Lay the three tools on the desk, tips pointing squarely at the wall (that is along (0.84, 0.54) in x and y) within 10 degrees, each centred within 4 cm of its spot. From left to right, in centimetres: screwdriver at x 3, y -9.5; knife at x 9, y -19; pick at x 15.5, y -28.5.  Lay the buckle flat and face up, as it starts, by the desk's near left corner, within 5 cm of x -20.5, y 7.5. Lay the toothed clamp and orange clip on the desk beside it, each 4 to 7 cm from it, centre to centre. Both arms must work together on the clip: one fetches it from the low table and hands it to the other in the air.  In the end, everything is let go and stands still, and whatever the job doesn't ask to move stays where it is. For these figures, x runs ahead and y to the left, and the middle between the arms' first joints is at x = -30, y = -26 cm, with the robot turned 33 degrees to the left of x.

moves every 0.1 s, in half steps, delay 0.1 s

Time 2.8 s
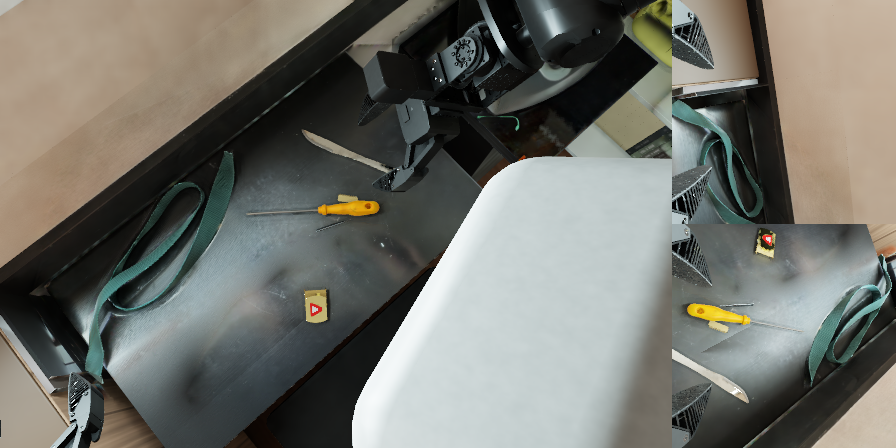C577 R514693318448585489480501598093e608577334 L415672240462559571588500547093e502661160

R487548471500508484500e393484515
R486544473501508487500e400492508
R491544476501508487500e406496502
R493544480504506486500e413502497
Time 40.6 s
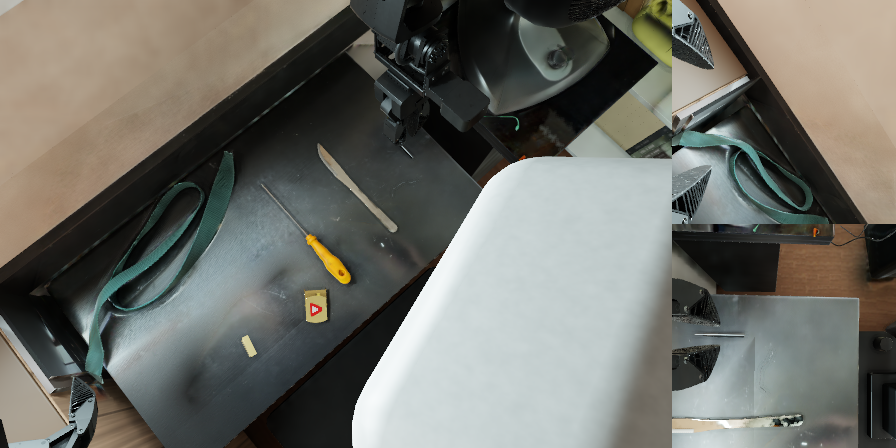C577 R535715337511599487425500434018e562577334 L413675242471569566595529512093e474631131

L531512535489522503500e410400498
L540518538489520498500e409400515
L546518544491518495500e408404533
L554522546491514492500e410408549
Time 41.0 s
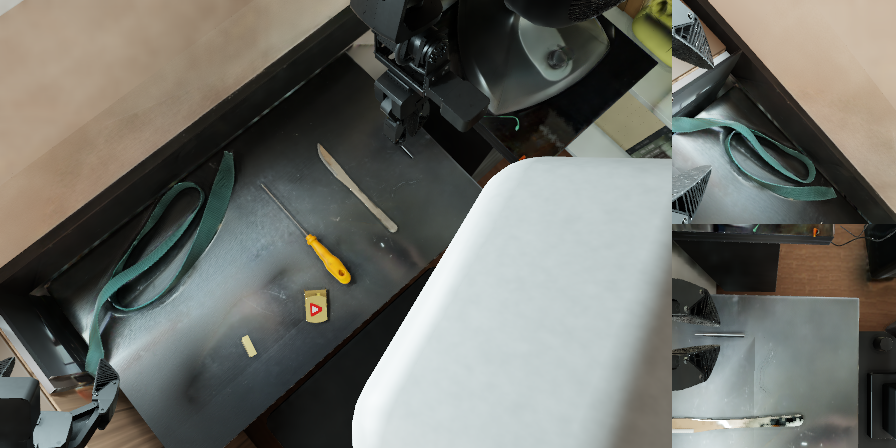C577 R535715337511599487425500434018e562577334 L421677250480573566596529497093e456612131

L560526548492512490500e413416567
L568530550490510489500e418426582
L574538547489506487500e424440596
L581542548489504487500e433452607
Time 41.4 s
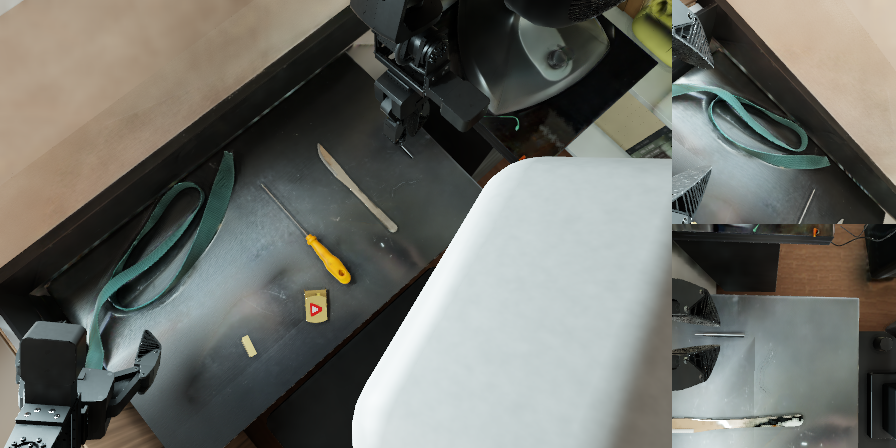C577 R535715337511599487425500434018e562577334 L433682261490577563597521490093e439596145

L583548540485500486500e442464617
L589552535483498485500e452476623
L593552532484496488500e463490625
L593556521481494489500e474500625
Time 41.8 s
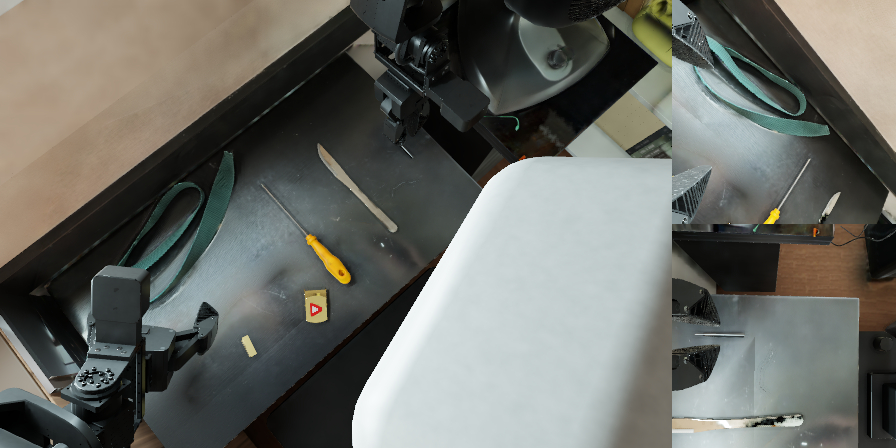C577 R535715337511599487425500434018e562577334 L448690268497583556599511490093e429589165

L597556514479494488500e485510622
L594554507479492492500e495518618
L593550500478492494500e505524613
L593548493478494494500e512528605
